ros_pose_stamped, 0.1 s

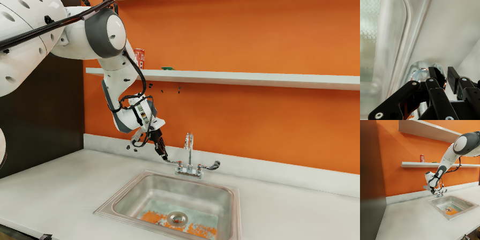R 739 -47 87, 25 -38 -89, 94 31 13, 23. Camera -83 -353 424, 95 27 -16, 29 -96 6
pose: {position: {x: 0.7392, y: -0.0467, z: 0.0868}, orientation: {x: 0.581, y: 0.780, z: -0.079, w: 0.219}}
gripper: {position: 0.0235}

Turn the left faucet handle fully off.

pose: {position: {x: 0.7397, y: -0.0447, z: 0.0868}, orientation: {x: 0.583, y: 0.779, z: -0.078, w: 0.218}}
gripper: {position: 0.0239}
